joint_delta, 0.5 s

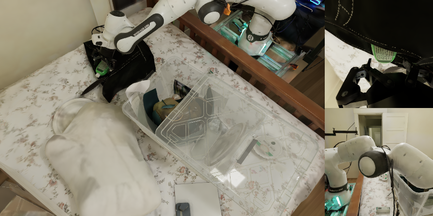R joints -32 73 -3 -53 32 149 -75, 738 -465 69, 49 -5 -87, -28 94 -20, 88. Camera 1008 339 1123, -30 -33 -89, -74 67 0

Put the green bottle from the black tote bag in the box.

R496581493614492477522500
